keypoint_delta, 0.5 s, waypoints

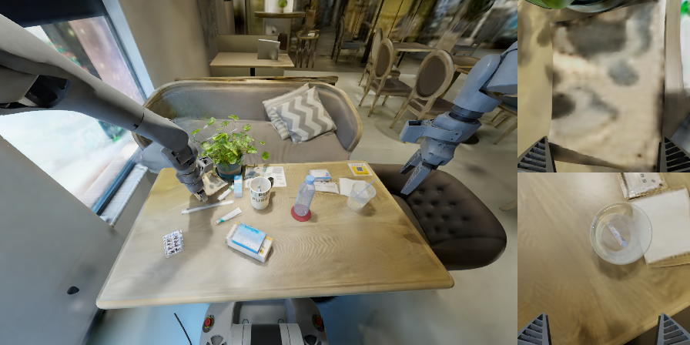R 509 452 416, 0 100 0, 48 0 88, 94. L -278 633 513, -16 94 32, 72 33 -61, 93. Base. Camera 685, 0 70 71, 100 0 0

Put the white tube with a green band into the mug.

R500500500498500496502500504 L475504514500499493533504514 B500500500
